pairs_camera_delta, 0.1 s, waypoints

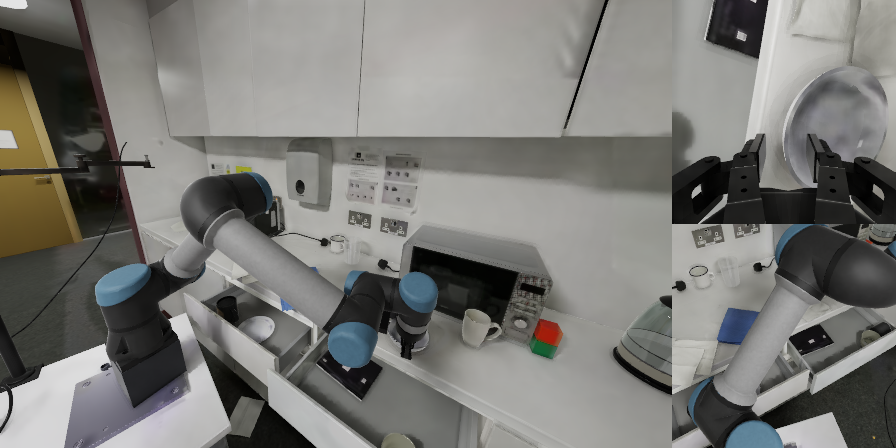R 205 346 649, 12 74 66, 34 -66 67, 33. Camera 585, 3 -95 -31

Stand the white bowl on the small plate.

position x=+1 y=+13 z=+12 rotation rx=+0.1 ry=-0.1 rz=+0.1 grip=-8
